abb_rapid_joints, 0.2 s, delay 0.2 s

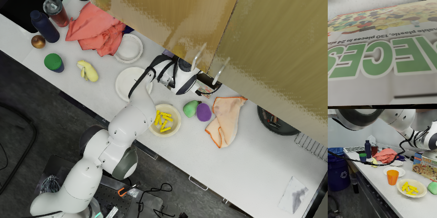R joints -15 54 -6 -64 4 142 2, 826 -278 63, 38 -16 -91, 38 93 0, 25. Camera 295 -286 1460, 19 7 -98, 36 -93 0
MoveAbsJ [-14.5,53.5,-5.8,-64.5,4.5,142.2,2.5], vmax, fine, tool0;
g_MoveTo 25.1;

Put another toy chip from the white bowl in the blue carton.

MoveAbsJ [-14.0,51.6,-6.1,-67.0,4.4,144.0,2.9], vmax, fine, tool0;
g_MoveTo 24.5;
